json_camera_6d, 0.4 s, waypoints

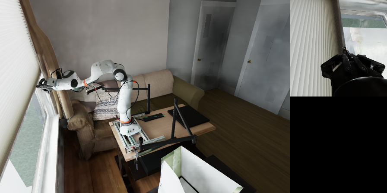R -882 -82 1267, -97 6 22, 15 89 43, 10. Camera 1362, 0 -89 -46
{"arm": {"position": [-0.882, -0.082, 1.267], "rotation": [0.167, -0.456, 0.874, 0.151, 0.888, 0.434], "gripper": 0.010}}

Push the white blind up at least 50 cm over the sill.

{"arm": {"position": [-0.880, -0.005, 1.309], "rotation": [0.180, -0.449, 0.875, 0.173, 0.891, 0.421], "gripper": 0.000}}
